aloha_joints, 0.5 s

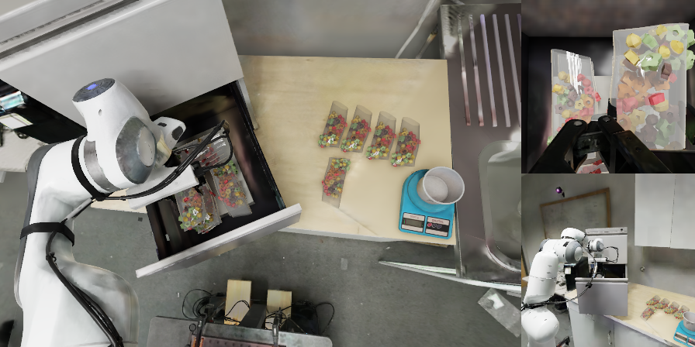R joints -9 19 20 -90 -10 88 -9, 555 57 266, -33 -13 -94, -37 93 0, 61. Camera 438 -208 952, 24 12 -96, 3 -99 -11
[-0.157, 0.334, 0.354, -1.572, -0.182, 1.530, -0.154, 0.69]

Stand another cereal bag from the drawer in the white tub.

[-0.143, 0.329, 0.341, -1.495, -0.208, 1.463, -0.132, 0.69]
